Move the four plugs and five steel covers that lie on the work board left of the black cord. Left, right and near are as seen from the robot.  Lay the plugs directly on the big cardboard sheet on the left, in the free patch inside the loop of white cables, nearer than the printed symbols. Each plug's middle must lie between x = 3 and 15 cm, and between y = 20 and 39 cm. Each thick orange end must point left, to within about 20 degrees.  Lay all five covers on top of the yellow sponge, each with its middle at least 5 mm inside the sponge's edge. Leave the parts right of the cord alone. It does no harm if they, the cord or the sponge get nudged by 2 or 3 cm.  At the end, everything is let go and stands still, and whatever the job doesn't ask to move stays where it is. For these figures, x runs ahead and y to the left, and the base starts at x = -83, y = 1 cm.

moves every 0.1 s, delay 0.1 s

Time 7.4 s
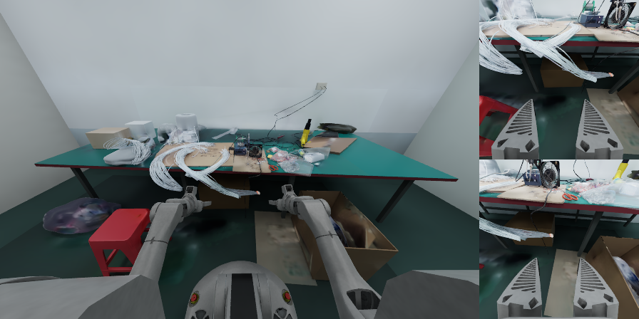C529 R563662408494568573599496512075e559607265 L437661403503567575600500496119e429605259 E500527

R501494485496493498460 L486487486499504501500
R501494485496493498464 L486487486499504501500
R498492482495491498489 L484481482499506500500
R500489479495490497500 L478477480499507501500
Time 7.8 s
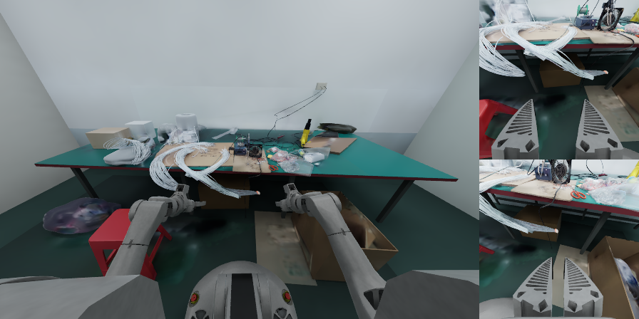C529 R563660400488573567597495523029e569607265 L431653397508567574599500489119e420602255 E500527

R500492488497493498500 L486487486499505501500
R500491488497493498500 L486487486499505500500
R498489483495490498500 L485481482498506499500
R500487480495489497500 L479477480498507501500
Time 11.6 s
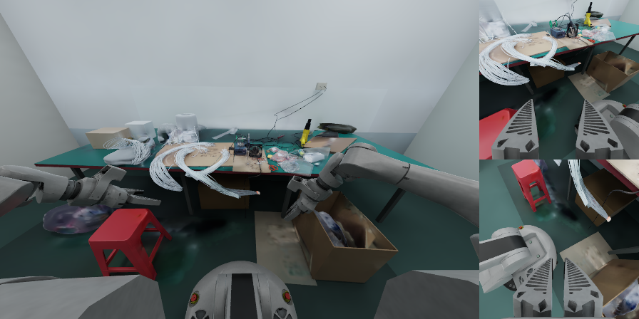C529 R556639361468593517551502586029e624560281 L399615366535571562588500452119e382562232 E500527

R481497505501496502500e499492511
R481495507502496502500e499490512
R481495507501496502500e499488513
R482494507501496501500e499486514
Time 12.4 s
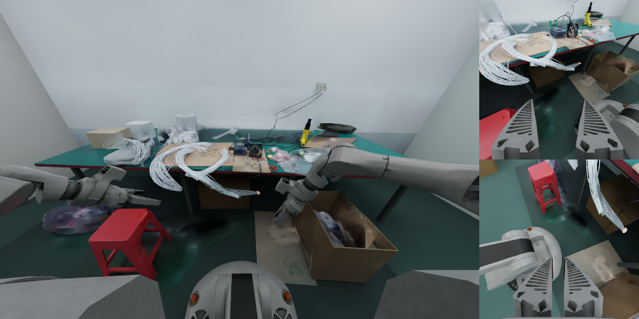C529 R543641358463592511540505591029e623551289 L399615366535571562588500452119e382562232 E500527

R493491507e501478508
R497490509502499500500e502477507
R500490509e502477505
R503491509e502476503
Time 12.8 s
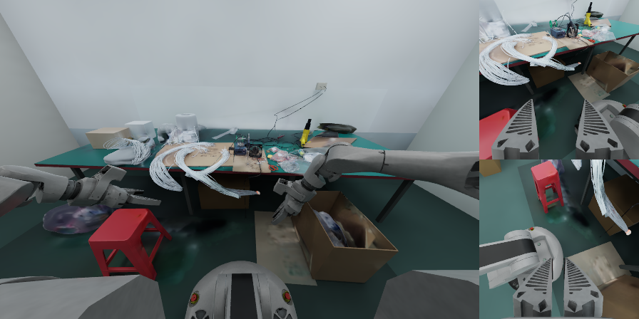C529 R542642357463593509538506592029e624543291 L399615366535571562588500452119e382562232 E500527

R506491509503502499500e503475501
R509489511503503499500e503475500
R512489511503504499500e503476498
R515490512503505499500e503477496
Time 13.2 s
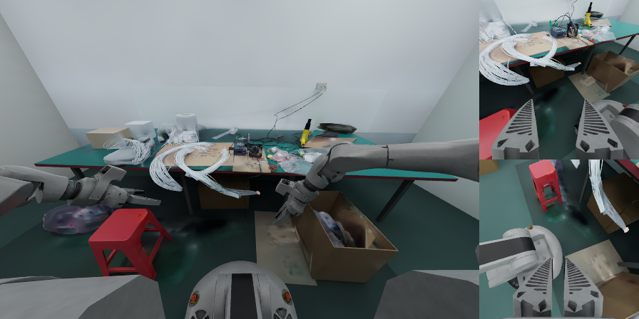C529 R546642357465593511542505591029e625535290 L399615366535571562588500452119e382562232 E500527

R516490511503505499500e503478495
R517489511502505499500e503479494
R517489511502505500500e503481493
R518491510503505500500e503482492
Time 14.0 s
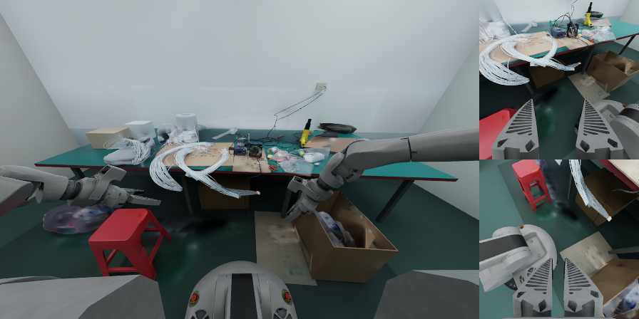C529 R560639360470594518553501585029e628522285 L399615366535571562588500452119e382562232 E500527

R508495506502503500500e501493495
R505496505e501496497
R502497503e500498499
hold
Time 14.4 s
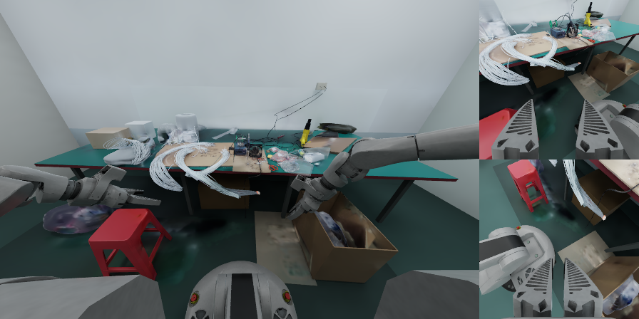C529 R562638361470593520555500584029e628520284 L399615366535571562588500452119e382562232 E500527

hold
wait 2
B505500500
B510501500
B515501500
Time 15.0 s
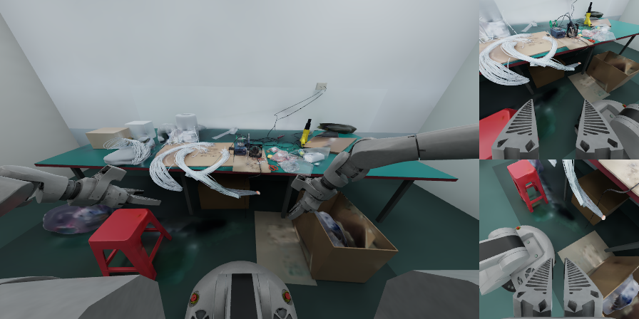C529 R562638361470593520555500583029e628520284 L399615366535571562588500452119e382562233 E500527

B519501500
B521501500
B522502500
B523502500
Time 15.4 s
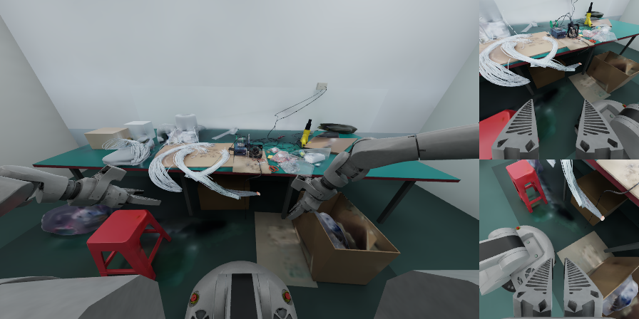C528 R562635363470593520555500584029e628518285 L399612366534571562588500452119e382560233 E500527

B523502500
B523502500
B523503500
B523503500
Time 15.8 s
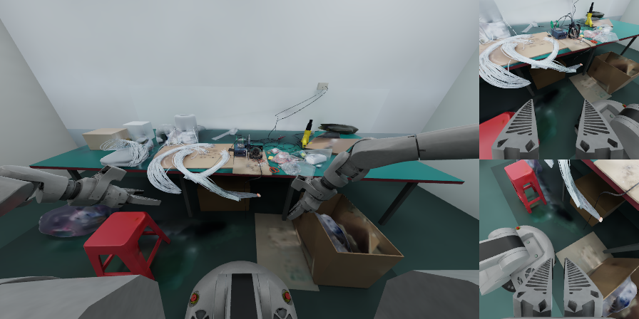C528 R567632364470593520556500583029e632514286 L404609370535571562587500451119e385556237 E500527

B523503500
B523503500
B523503500
B523502500
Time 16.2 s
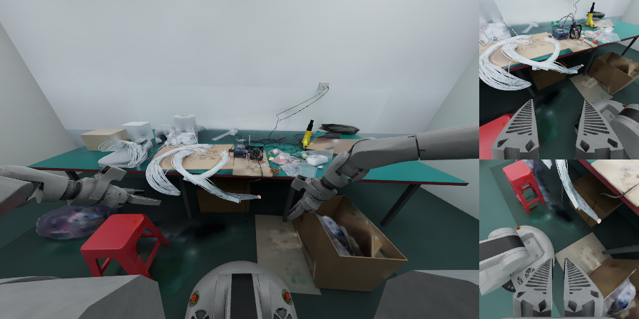C528 R562636362470593520556500583029e628518284 L399613367535571562587500451119e381561234 E500527

B523502500
B523502500
B523503500
B523503500
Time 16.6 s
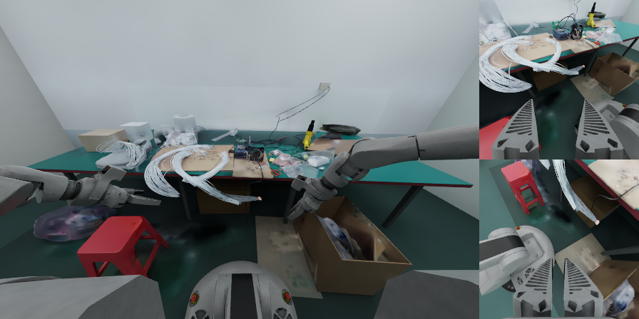C529 R563638360470593520556500583029e629520282 L400615366535571562587500451119e382562233 E500527

B523503500
B523503500
B523503500
B523503500
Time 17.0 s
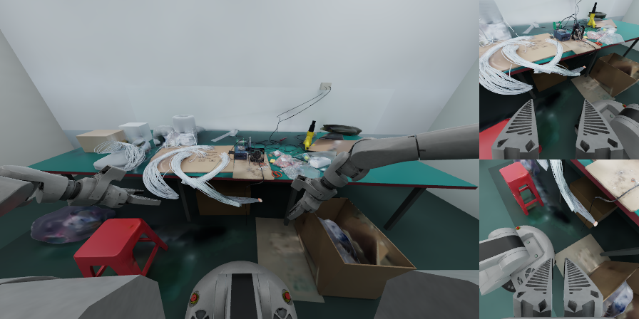C528 R562632365470593520555500583029e628515287 L399610369534571562588500452119e382557236 E500527

B523503500
B523502500
B523502500
B523502500
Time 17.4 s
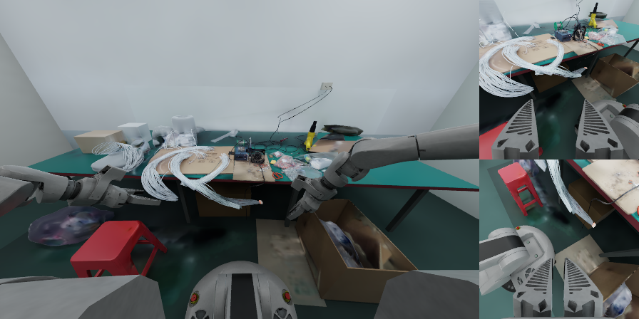C528 R564635363470593520555500583029e630518285 L401613367534571562588500452119e384560234 E500527

B523503500
B523503500
B523503500
B523503500
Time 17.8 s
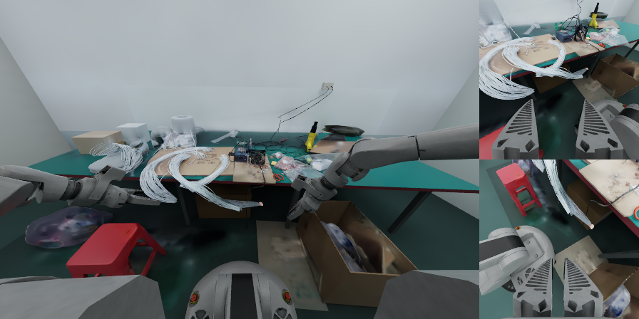C527 R561633361470593520555500583029e628516283 L399611366535571562587500452119e381558232 E500527

B523503500
B523503499
B523502499
B523502500
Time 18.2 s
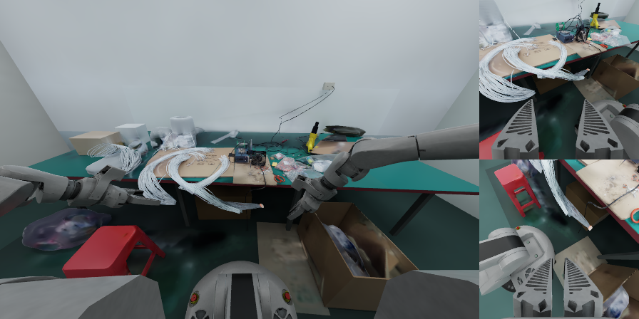C528 R562635364470593519554500584029e630518288 L399613366533571562588500453119e384560232 E500527

B523502500
B523503500
B523503500
B523503500
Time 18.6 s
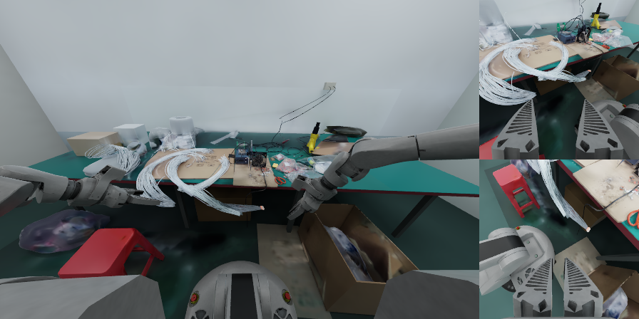C528 R563634360470593520555500584029e630516283 L400611364534571562588500452119e384558230 E500527

B523503500
B523503500
B523503500
B523503500
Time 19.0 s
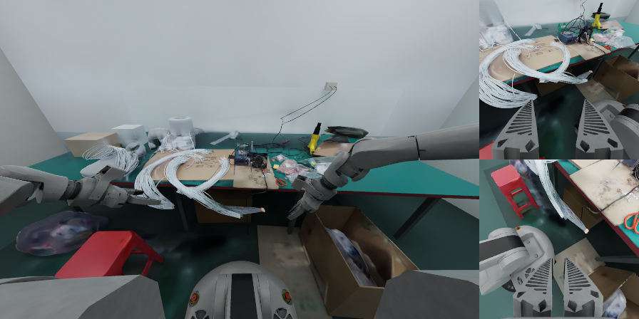C528 R564633360470593520556500583029e629516282 L401611367535571561587500451119e382558234 E500527

B523502500
B523502500
B523502500
B523503500
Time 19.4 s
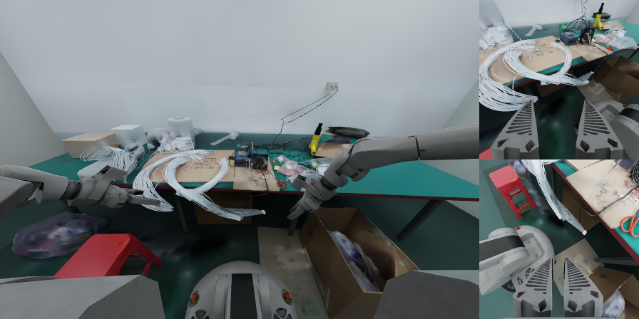C528 R562638362470593520556500583029e628520285 L399615368535571562587500451119e381562235 E500527

B523503500
B523503500
B523503500
B522503500
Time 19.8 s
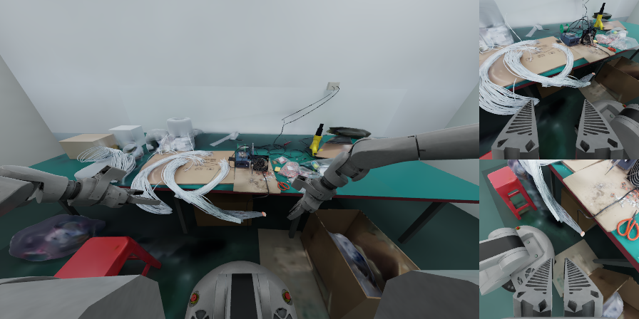C528 R562636368470593520555500584029e628518290 L399613372534571562588500452119e382560238 E500527

B522502500
B522502500
B523502500
B523503500
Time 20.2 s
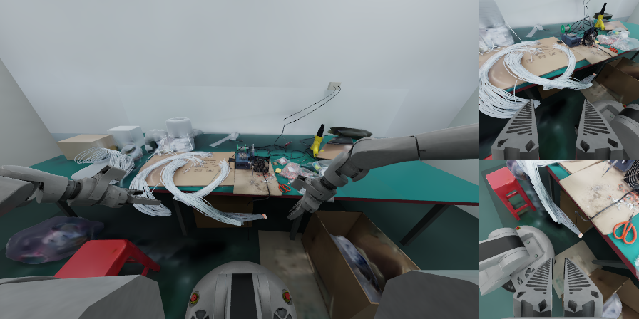C529 R562638361470593520555500584029e629521284 L399616365534571562588500452119e382563232 E500527

B523503500
B523503499
B523503499
B523503500
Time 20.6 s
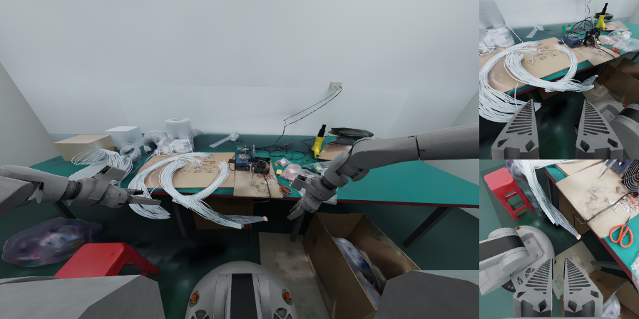C528 R562634363470593520555500583029e628516285 L399611368535571562587500452119e381558235 E500527

B523503500
B523503500
B523502500
B523502500
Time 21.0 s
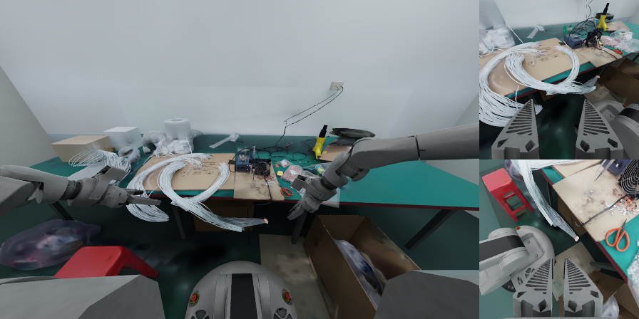C528 R561635364470593520555500584029e628517287 L398612367534571562588500452119e382559234 E500527

B523502500
B523503500
B523503500
B523503500
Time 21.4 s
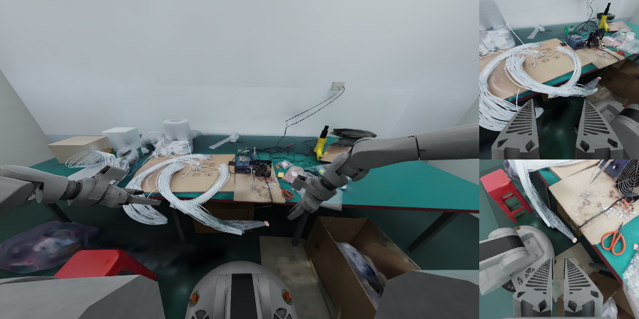C528 R562634361470593520555500584029e629517284 L399612364534571562588500452119e383559231 E500527

B523503500
B523503500
B523503500
B523502500
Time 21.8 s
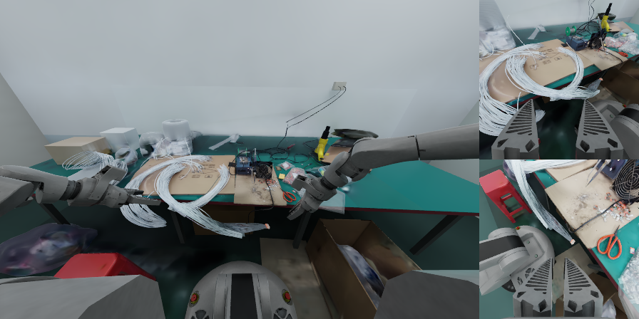C528 R562634365470593520555500584029e629517288 L399612369534571562588500452119e383559236 E500527

B523502500
B523502500
B523503500
B523503500
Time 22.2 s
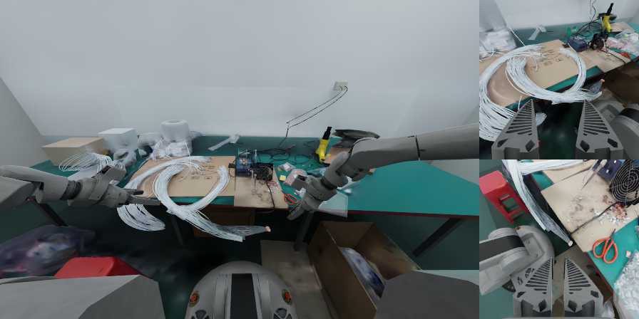C528 R560635362470593520556500583029e626517285 L398612368535571562587500451119e379559235 E500527

B523503500
B523503500
B523503500
B523503500
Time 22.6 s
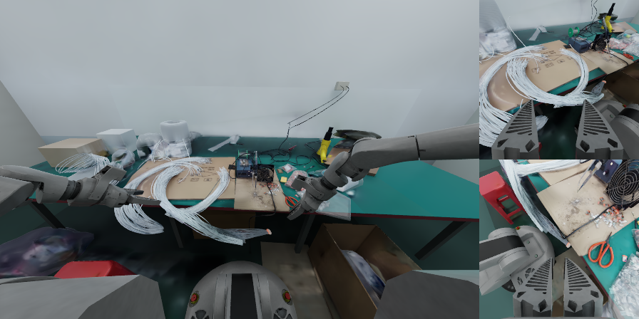C528 R565634363470593520556500583029e631516285 L402611368535571562587500451119e384559235 E500527

B523502499
B523502500
B523502500
B523503500
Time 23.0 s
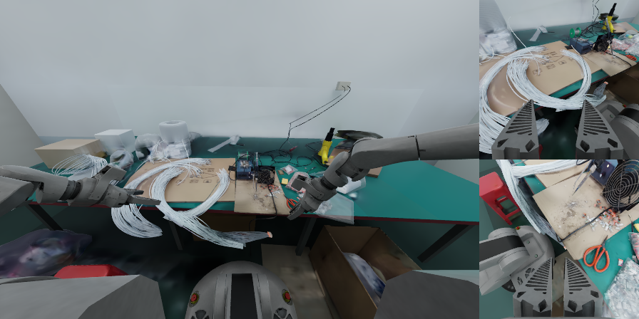C528 R562636361470593520556500583029e628518283 L399613366535571562587500451119e381560233 E500527

B523503500
B523503500
B523503500
B523503500
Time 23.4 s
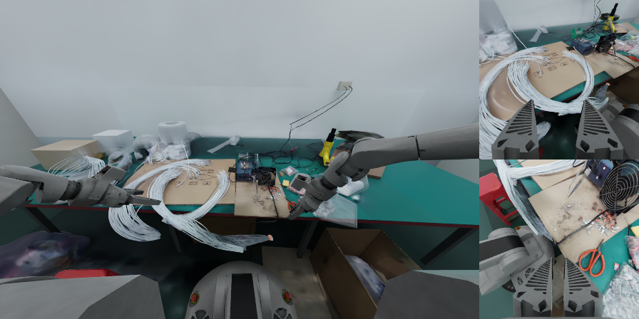C528 R562638364470593520555500583029e628521286 L399616368535571562587500451119e382563235 E500527

B523503500
B523502500
B523502500
B523502500
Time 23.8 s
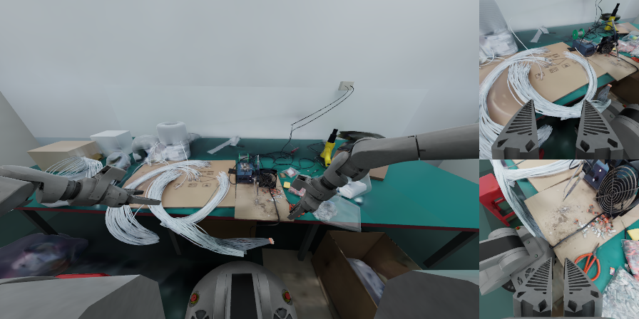C527 R562635361470593520555500583029e629517284 L399612365534571562588500452119e382560232 E500527

B523503500
B523503499
B523503499
B523503500
